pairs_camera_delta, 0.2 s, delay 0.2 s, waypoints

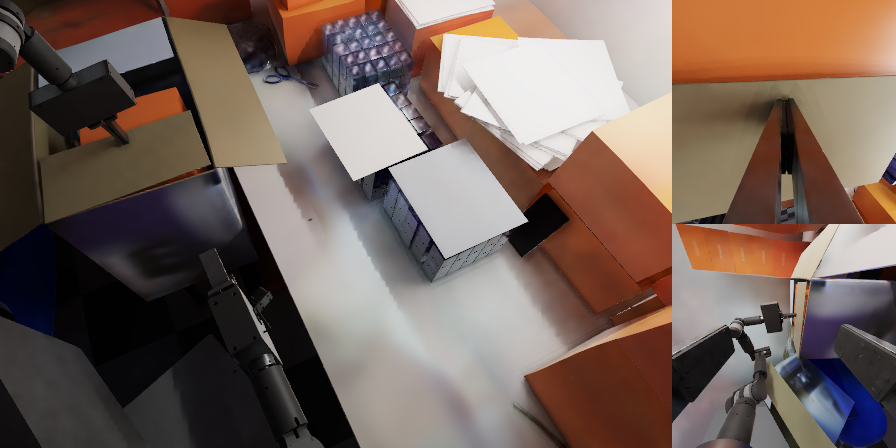R -184 76 679, -48 -73 48, 7 51 86, 86. L -457 -186 919, 18 43 89, 91 -41 2, 0. Camera 958, 0 -46 -89

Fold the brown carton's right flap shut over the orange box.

R: position x=+0 y=+0 z=+0 rotation rx=-0.1 ry=-0.2 rz=+0.1 grip=+1 | L: position x=+1 y=-5 z=-13 rotation rx=-0.2 ry=-0.4 rz=+0.1 grip=+20
